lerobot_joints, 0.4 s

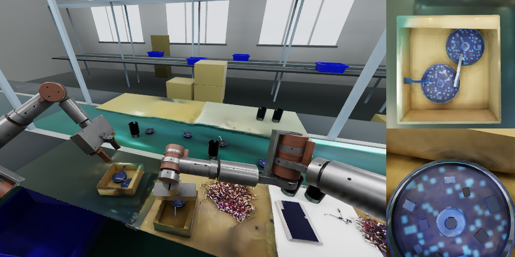R joints -15 107 14 -57 43 93 83, 554 59 30, 42 -2 -91, -3 -100 1, 70. L joints -147 -51 126 -93 -82 100 40, 653 337 189, -3 -42 -91, -100 6 0, 71. Torso joints 407. Base. Camera 146 0 618, 85 0 -52, 0 -100 0
{"right_j1.pos": -15.4, "right_j2.pos": 107.0, "right_j3.pos": 13.9, "right_j4.pos": -57.2, "right_j5.pos": 42.8, "right_j6.pos": 92.8, "right_j7.pos": 82.9, "right_grip.pos": 97, "left_j1.pos": -146.6, "left_j2.pos": -51.1, "left_j3.pos": 125.9, "left_j4.pos": -93.4, "left_j5.pos": -81.7, "left_j6.pos": 100.3, "left_j7.pos": 39.8, "left_grip.pos": 99, "t1.pos": 407.0, "forward.pos": 0.0, "left.pos": 0.0, "turn_left.pos": 0.0}

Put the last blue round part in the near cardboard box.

{"right_j1.pos": -15.3, "right_j2.pos": 106.9, "right_j3.pos": 14.7, "right_j4.pos": -57.6, "right_j5.pos": 42.9, "right_j6.pos": 93.8, "right_j7.pos": 82.7, "right_grip.pos": 100, "left_j1.pos": -146.6, "left_j2.pos": -51.1, "left_j3.pos": 125.9, "left_j4.pos": -93.4, "left_j5.pos": -81.7, "left_j6.pos": 100.3, "left_j7.pos": 39.8, "left_grip.pos": 100, "t1.pos": 407.0, "forward.pos": 0.0, "left.pos": 0.0, "turn_left.pos": 0.0}
